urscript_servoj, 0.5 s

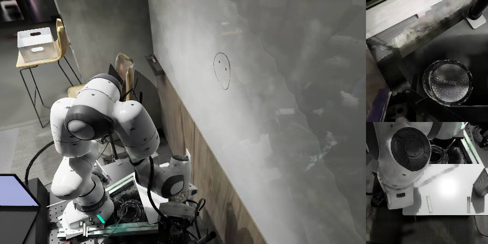R joints -25 11 -3 -154 -59 150 -32, 295 -214 54, -23 -37 -90, -87 50 1, 89. Camera 153 -658 1107, 28 69 -67, 93 -38 0
servoj([-0.4354, 0.1959, -0.0548, -2.6867, -1.0311, 2.6258, -0.5666])
rq_move(0)

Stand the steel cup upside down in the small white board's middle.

servoj([-0.4335, 0.2338, -0.0589, -2.6627, -1.0466, 2.6511, -0.5373])
